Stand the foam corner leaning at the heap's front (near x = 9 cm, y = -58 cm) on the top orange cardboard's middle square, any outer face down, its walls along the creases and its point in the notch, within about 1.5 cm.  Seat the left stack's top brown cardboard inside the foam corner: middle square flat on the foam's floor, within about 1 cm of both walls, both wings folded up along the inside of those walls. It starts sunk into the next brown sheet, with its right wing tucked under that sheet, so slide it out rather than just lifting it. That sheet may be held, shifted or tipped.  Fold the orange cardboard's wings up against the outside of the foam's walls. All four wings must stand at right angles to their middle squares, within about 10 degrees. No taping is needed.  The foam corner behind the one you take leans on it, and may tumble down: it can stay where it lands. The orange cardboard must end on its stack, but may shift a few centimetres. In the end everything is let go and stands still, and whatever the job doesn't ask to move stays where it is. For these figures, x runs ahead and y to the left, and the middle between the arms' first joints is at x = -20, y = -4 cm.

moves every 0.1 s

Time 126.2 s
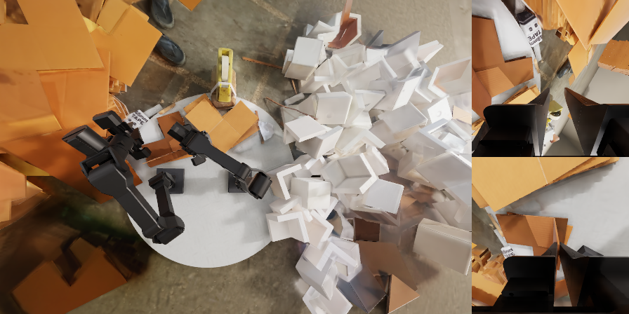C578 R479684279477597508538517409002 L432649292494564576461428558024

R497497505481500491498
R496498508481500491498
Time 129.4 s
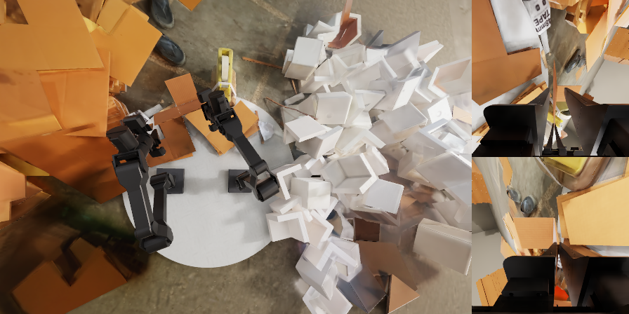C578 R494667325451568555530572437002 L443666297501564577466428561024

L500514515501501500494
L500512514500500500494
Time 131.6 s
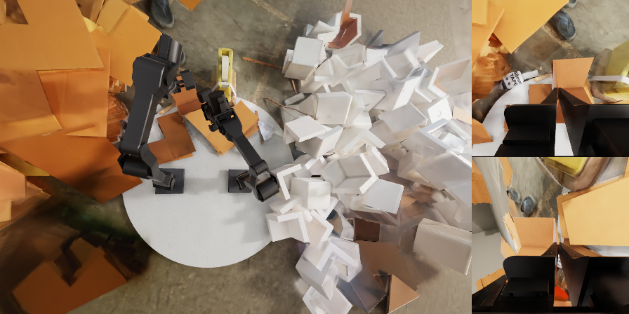C578 R494667325451568555530572437002 L460647332483589541591498542001

hold
hold
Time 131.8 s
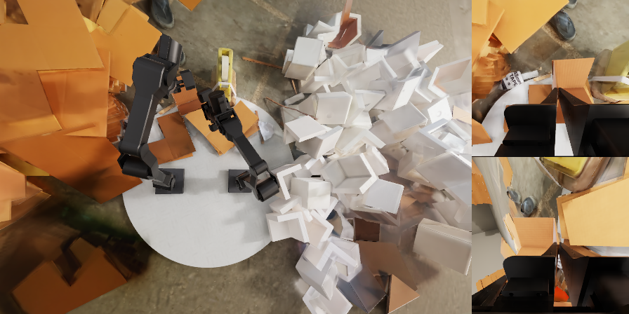C578 R495667325452568555530572437002 L460647332483589542591498542001

hold
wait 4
R500500500500500500520
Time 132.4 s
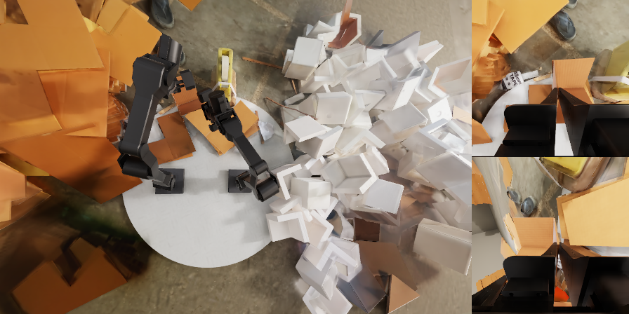C578 R495667325452568555530572437003 L460647332483589542591498542001

R501501499500500500520
R508492493500500500523
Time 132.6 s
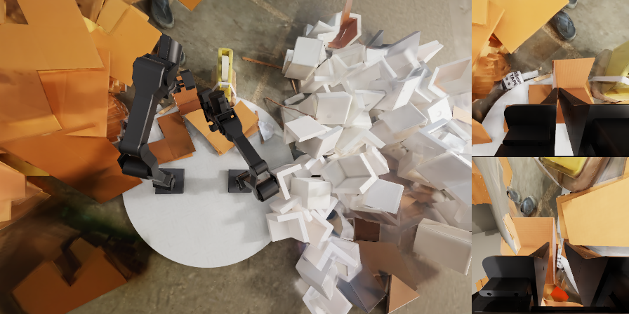C578 R495667325452568555530572437024 L460647332483589542591498542001

R516484486
R533482494504505499508
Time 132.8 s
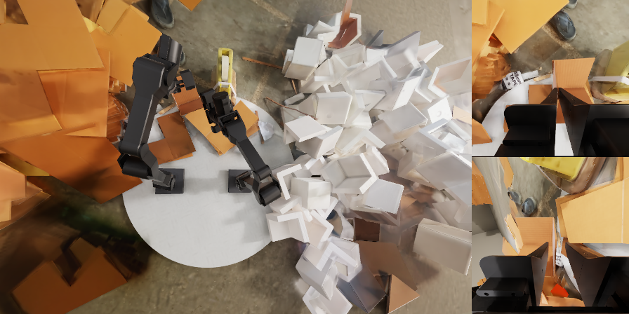C578 R497664323452568555529572437027 L460647332483589542591498542001

R546488504508509497506
R559494512511513494508
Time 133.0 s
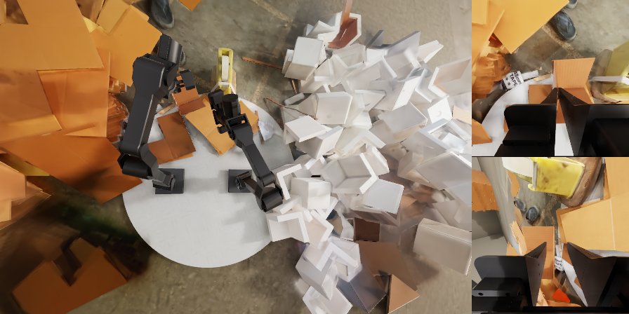C578 R509661323458565563526575439034 L460647332483589542591498542001

R566496514513515492505
R570497510513516491508 L495498495504504497499
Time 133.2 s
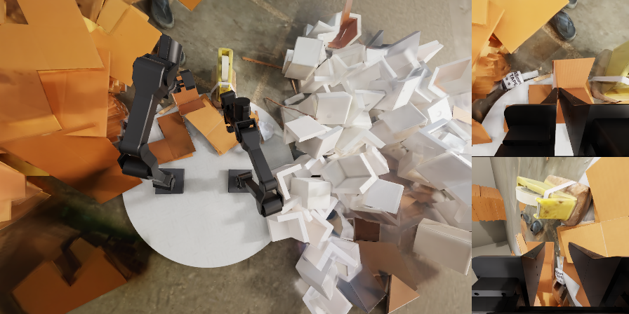C578 R522660326468561572525579444038 L459647332483589542591497542001

R571499505512516491505 L491495491508508494499
R571499499511517490508 L490494489511511494499
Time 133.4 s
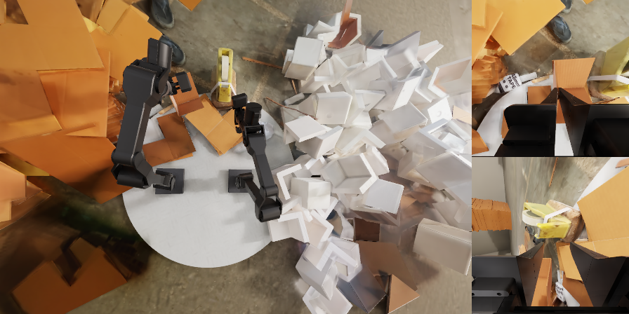C578 R537659326481557580524582448043 L457646330490587549593490536001

R570500495511518489505 L492495488512511495499
R569499489510518488508 L493497487512511497499
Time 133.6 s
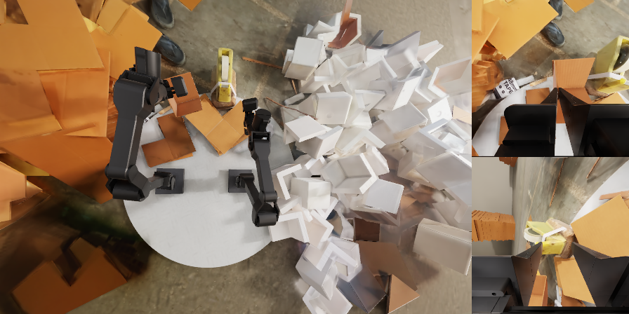C578 R547659325491553584524583450047 L456645329496584554594486530001

R569499484509519487500 L493498487512511498499
R567500477508520486508 L494499486513510499499
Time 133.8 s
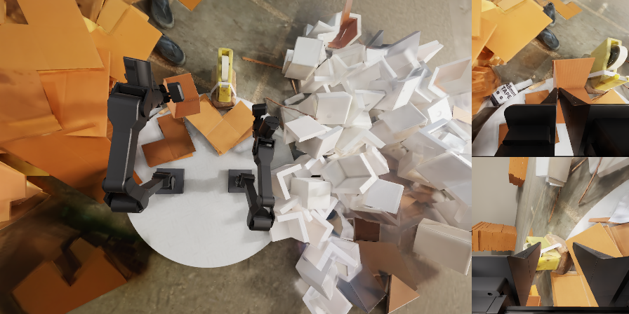C578 R564659320511546588526584452052 L454644325503577563596481520001

R566502472507520485500 L495500486513510499499
R562502466505521485508 L496500486514510501499
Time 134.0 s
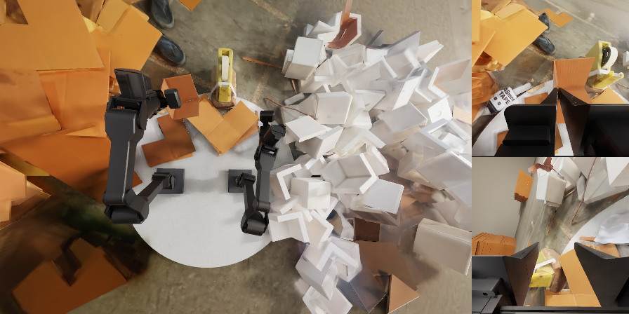C578 R577659314527540587528583453057 L453644323508571570597478511001

R561503462504522485500 L496500486514510502499
R556503457503522485508 L497502485513509504499
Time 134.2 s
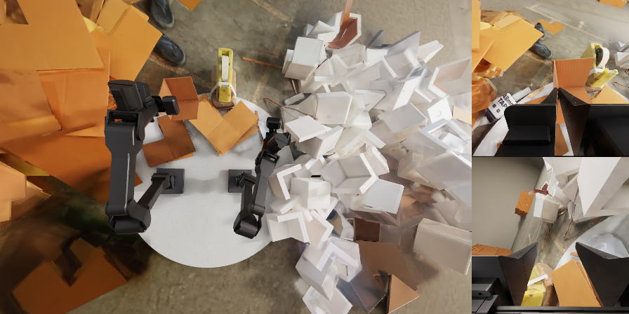C578 R588659305544534583530582450062 L452644320512564576598479503001

R553504453502523484500 L498502486513509504499
R547505448501524484507 L499503486514509505499
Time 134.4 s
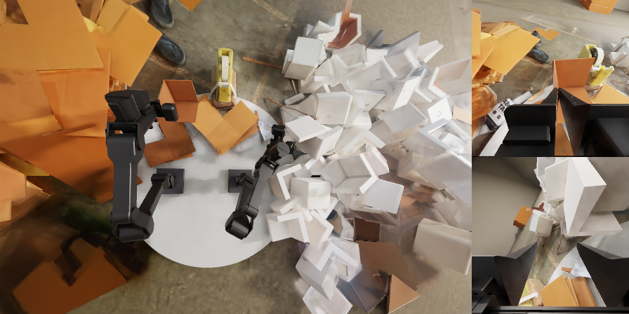C578 R598660296560528575531579447066 L451644317515557581598482495001

R544506444499525484500 L499504486514508506499
R525503465499515491500 L501505486514508506499
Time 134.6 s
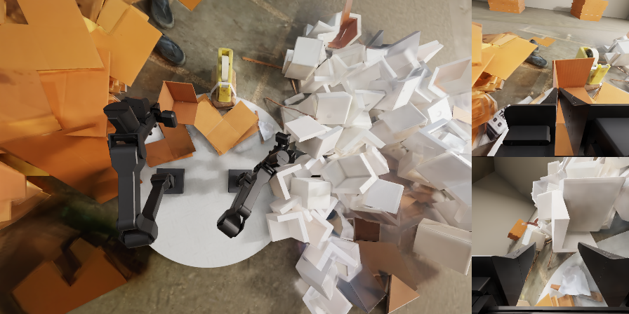C578 R606660285573522565530575441069 L451645315517550585598486488001

R508501488500505497500 L500506486513507507499
L500507487513507508499
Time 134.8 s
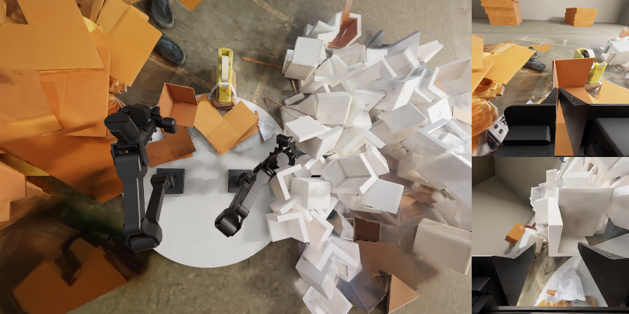C578 R607660284575521563530575441069 L451646312519542588598492482001

L501507487513507508499
L501505492508504505499
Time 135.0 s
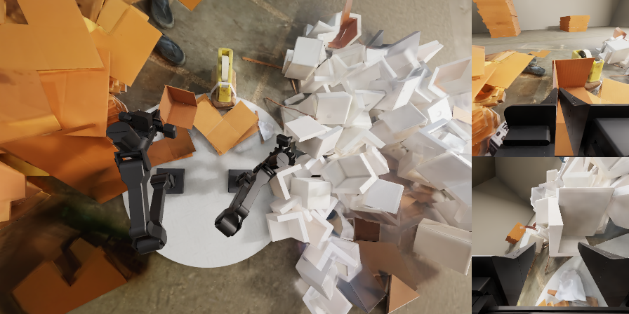C578 R607660284575520563530575441069 L451647310522536591597498477001

L501501497503501502499
hold
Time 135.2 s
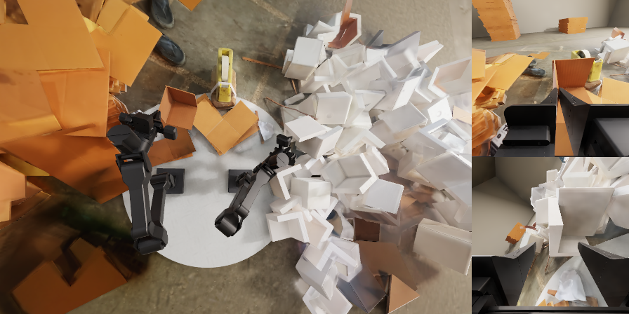C578 R607660284575520563530575441069 L451647309522535591597500477001

hold
hold
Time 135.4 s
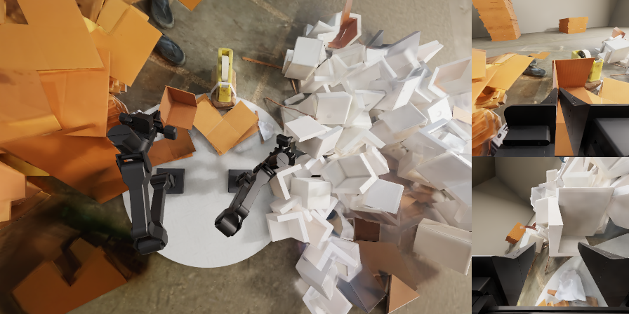C578 R607660284575520563530575441069 L451647309521535591597500477001

hold
R511501508501500498500
R521503516502499496500
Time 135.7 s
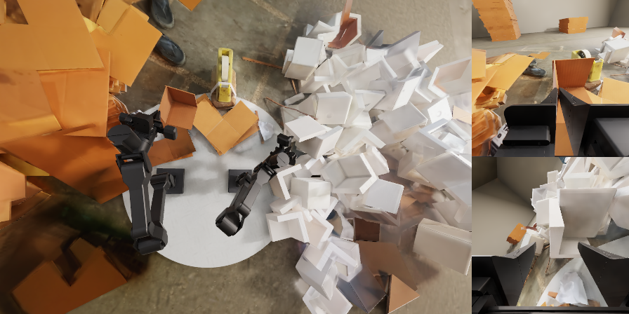C578 R608660284575519564530575442069 L451647309521535591597500477001

R524502518502499496500
R521505517
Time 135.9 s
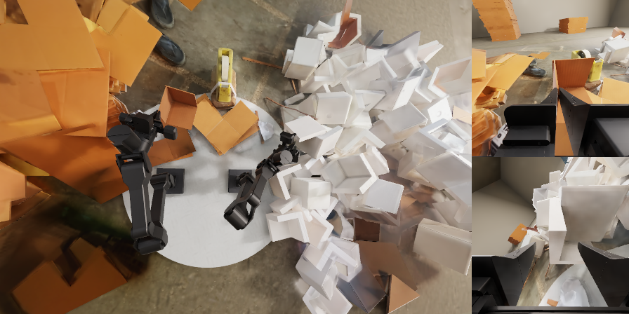C578 R613661288575516565533575443069 L451647309521535591597500477001

R519503516500500499488
R517503515500500500488
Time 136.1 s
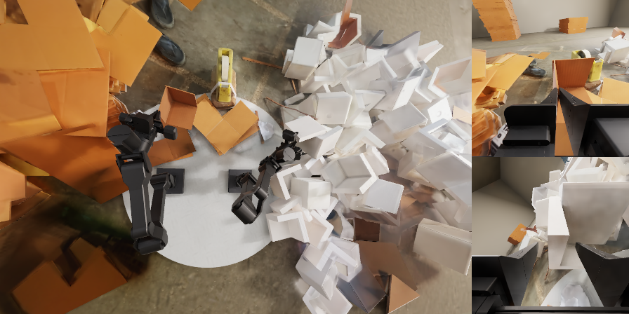C578 R617662291575517564533575443061 L451647309521535591597500477001

R516502514500500500489
R516501514
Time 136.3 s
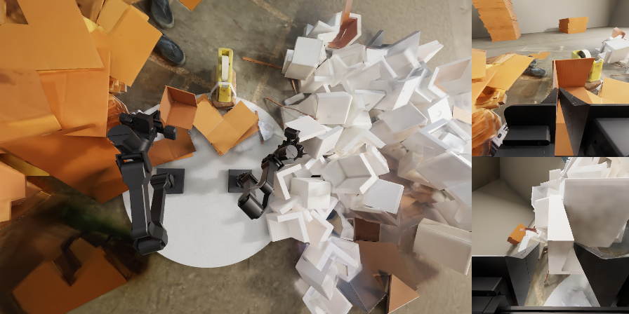C578 R620663294575517564533575443055 L451647309521535591597500477001

R509501508500500500460
R503500502500500500460
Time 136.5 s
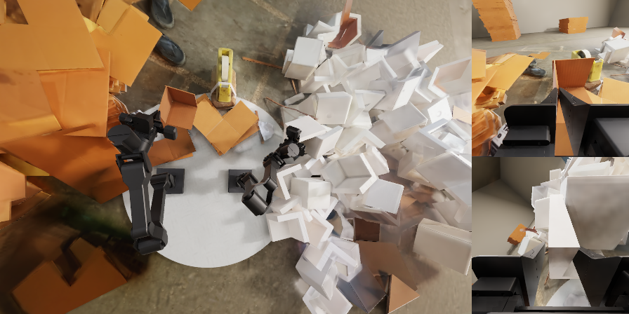C578 R622663296575516565533575443038 L451647309521535591597500477001

R501501499500500500462
R501500500500500500476
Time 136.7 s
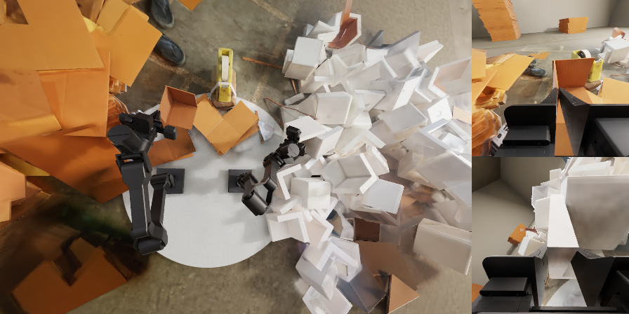C578 R622663296574516565533575443024 L451647309521535591597500477001

R500501500500500500477
R500500500500500500477
R497495505
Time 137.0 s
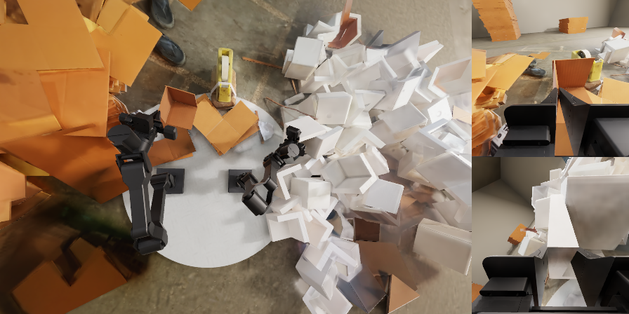C578 R622663296574516565533575443024 L451647309521535591597500477001

R494488510
R490481515
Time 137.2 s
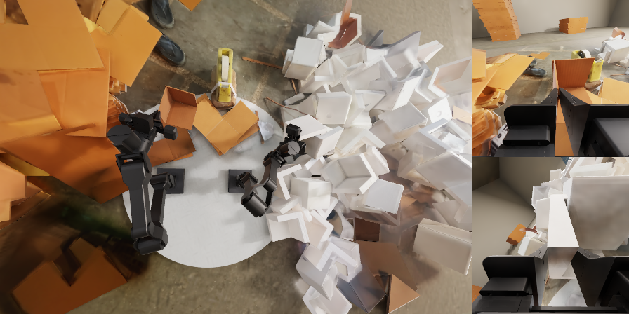C578 R621660298575517564533574442024 L451647309521535591597500477001

R488477518
R487473521
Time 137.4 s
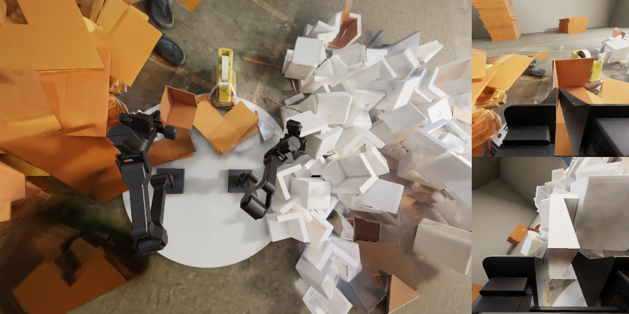C578 R619656303574517565533574442024 L451647309521535591597500477001

R485471523501500501490
R485470522
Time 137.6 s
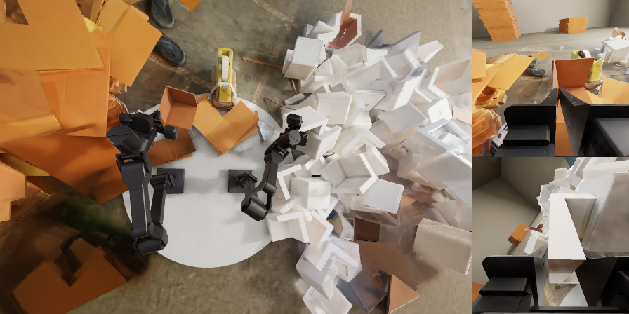C578 R616650307574517565533574442024 L451647309521535591597500477001

R486471522
R485470523501498500490
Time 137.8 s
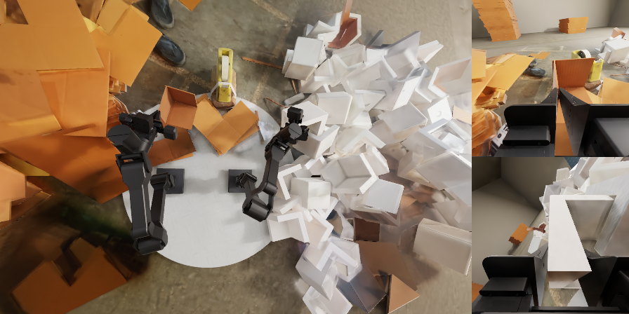C578 R614646311574517565533575442024 L451647309521535591597500477001

R485468524501497500490
R485466522501496500490
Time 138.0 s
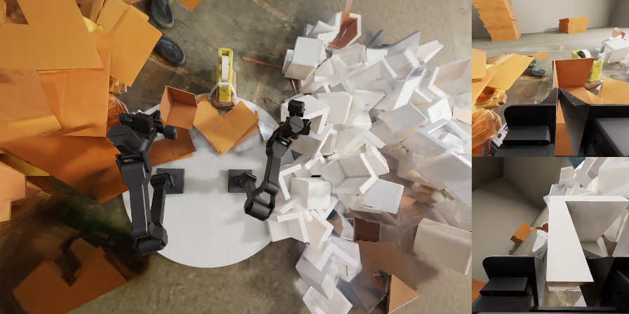C578 R610638317573516567535575444024 L451647309521535591597500477001

R484465520500496500490
R486462511500496500490
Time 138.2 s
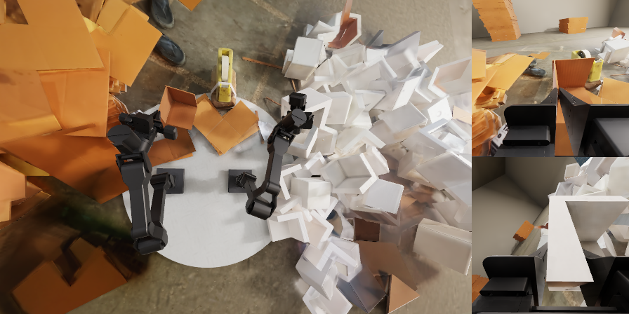C578 R607631321570517569537575445024 L451647309521535591597500477001

R486460504500496500490
R492475500
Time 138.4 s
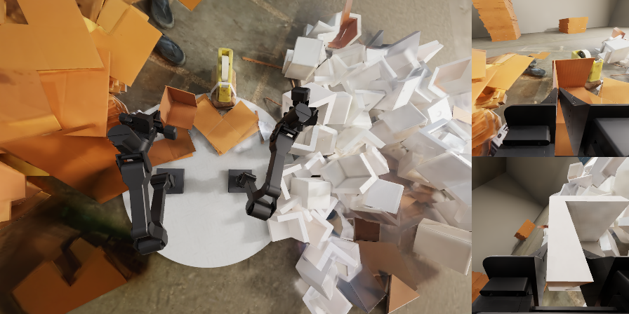C578 R605624322569517570538575445024 L451647309521535591597500477001

R497491500
hold
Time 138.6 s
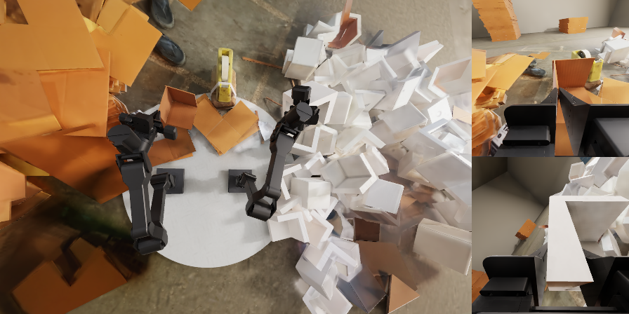C578 R605623322569517571538575445024 L451647309521535591597500477001

hold
hold
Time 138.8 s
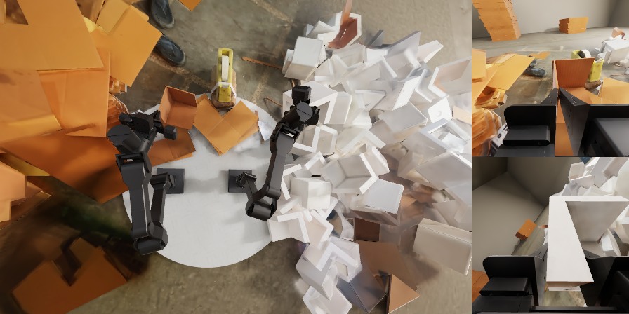C578 R605623322569517571538575445024 L451647309521535591597500477001

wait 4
R488509502500495509490
R476518505499490518490
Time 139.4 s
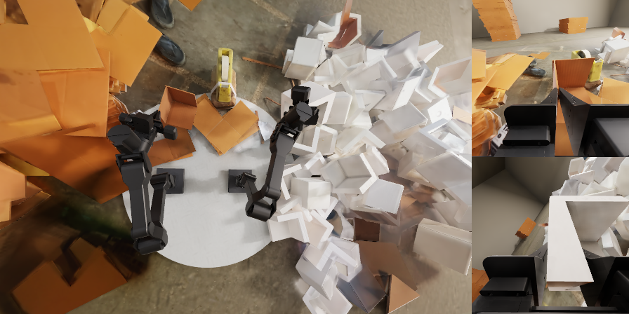C578 R602625323565522573534577447024 L451647309521535591597500477001

R468522505498489523490
R468523503497490523490
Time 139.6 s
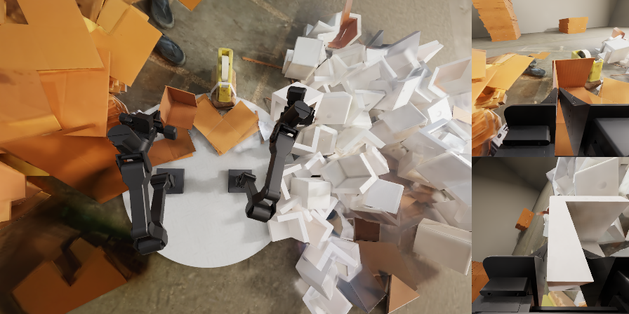C578 R596630324555533577525582448024 L451647309521535591597500477001

R468523500497491524490
R468523498496492524490
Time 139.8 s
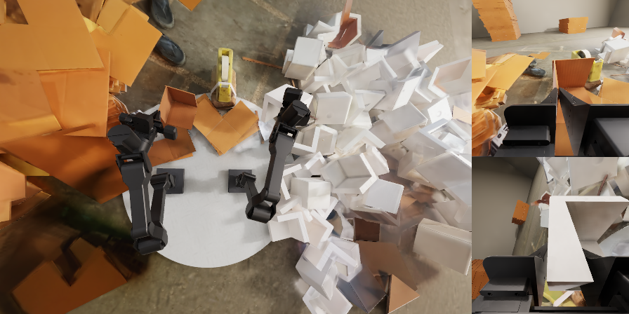C578 R589635323544543579513584447024 L451647309521535591597500477001

R466523495495494524490
R466523494494495524490
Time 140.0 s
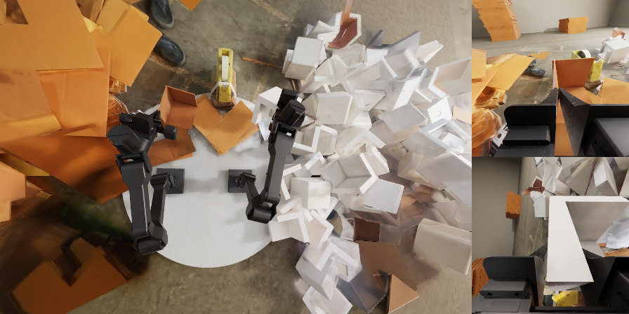C578 R583640322534552578501583444024 L451647309521535591597500477001

R467522492493497524490
R467522491492497524490
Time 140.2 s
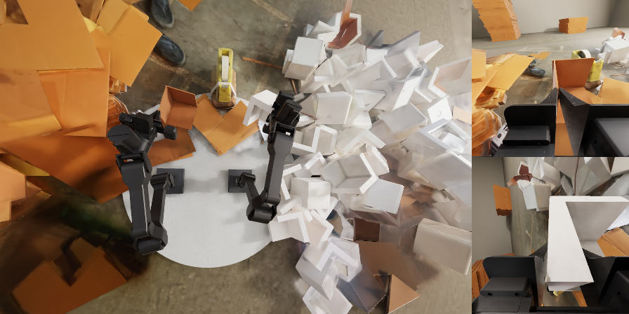C578 R577643321526558577492581442024 L451647309521535591597500477001

R466522489490498524490
R467523488489500524490
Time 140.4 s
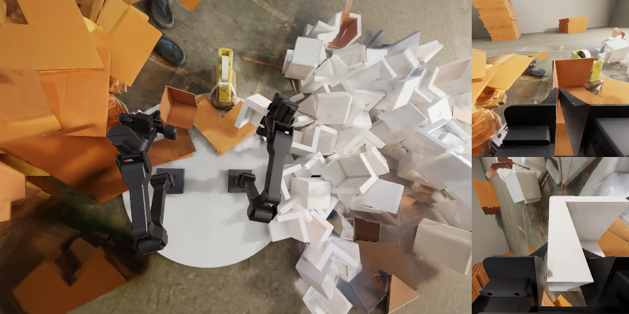C578 R571648319515567573479574437024 L451647309521535591597500477001

R467522487489501523490
R468522486488502522490
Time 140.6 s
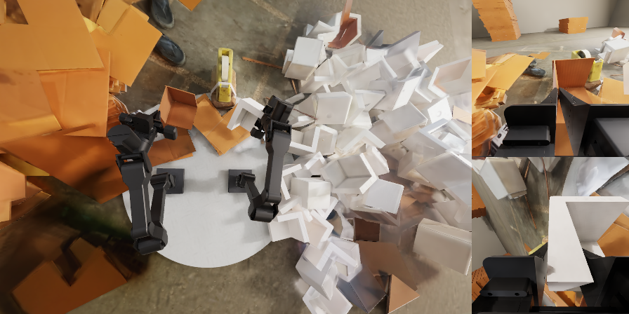C578 R564652316505573568467565432024 L451647309521535591597500477001

R469519485487503522490
R469519484486504521490
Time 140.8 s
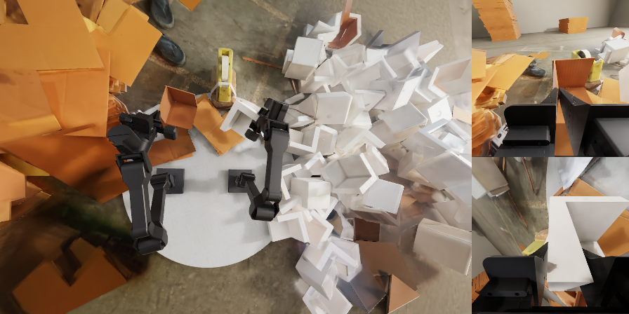C578 R558656313495579561456553428024 L451647309521535591597500477001

R470517484485505520490
R471517483485505520490
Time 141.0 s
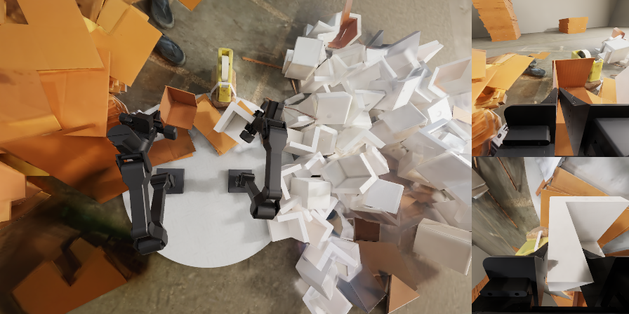C578 R550661309483584552445535425024 L451647309521535591597500477001

R472515483485505519490
R474515482484506517490
